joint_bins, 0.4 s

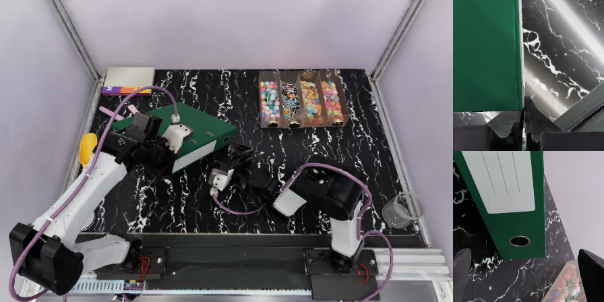R joints 55 111 30 76 11 -57, 306 27 108, 71 70 -7, 42 -34 84, 86. L joints -23 67 59 -55 12 17, 219 189 167, 34 -36 -87, -68 -73 4, 2. Camera -176 9 949, 51 2 -86, 1 -100 -2

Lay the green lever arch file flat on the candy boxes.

132 134 128 136 124 119 255 128 127 127 128 128 129 0
